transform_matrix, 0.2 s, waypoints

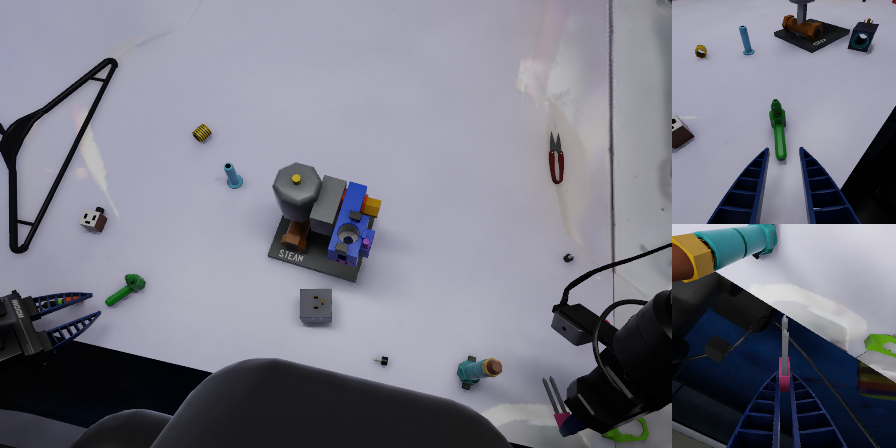R 164 -316 139, -42 9 -90, 44 -85 -30, 8. L 183 402 44, 64 -62 -45, -70 -71 -2, 30. Camera 127 -17 776, 36 8 -93, 22 -98 0
right matrix: 0.790 0.442 -0.424 0.164 0.524 -0.847 0.093 -0.316 -0.318 -0.295 -0.901 0.139; gripper: 0.008
left matrix: 0.308 -0.700 0.645 0.183 -0.322 -0.714 -0.621 0.402 0.895 -0.017 -0.445 0.044; gripper: 0.030

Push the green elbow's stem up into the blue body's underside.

right matrix: 0.800 0.406 -0.441 0.170 0.524 -0.831 0.186 -0.294 -0.291 -0.380 -0.878 0.166; gripper: 0.000
left matrix: 0.324 -0.681 0.657 0.183 -0.314 -0.732 -0.604 0.403 0.892 -0.011 -0.451 0.042
